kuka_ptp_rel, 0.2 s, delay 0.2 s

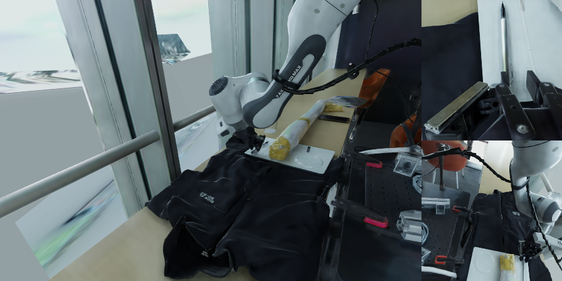R joints 8 53 -4 -87 -40 126 -52, 659 -59 50, -8 -57 -82, -100 9 3, 28. Camera 328 621 443, 58 -70 -42, -79 -60 -8

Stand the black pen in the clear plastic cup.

PTP_REL {A1 -0.07, A2 0.65, A3 -0.01, A4 0.59, A5 0.09, A6 0.02, A7 0.26}
GRIP(27.8)
